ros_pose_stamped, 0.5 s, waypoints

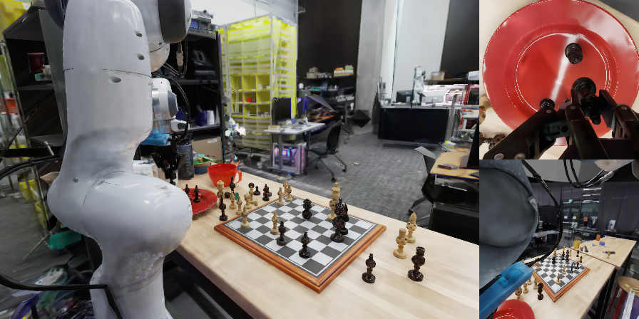R 311 455 130, 3 -1 -100, -42 91 -2, 22. Camera -100 -405 431, 64 73 -26, 75 -66 -3
pose: {position: {x: 0.3110, y: 0.4547, z: 0.1302}, orientation: {x: -0.213, y: 0.977, z: -0.009, w: 0.015}}
gripper: {position: 0.0217}

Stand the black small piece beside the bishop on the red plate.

pose: {position: {x: 0.3097, y: 0.4779, z: 0.0737}, orientation: {x: -0.216, y: 0.976, z: 0.000, w: 0.000}}
gripper: {position: 0.0004}
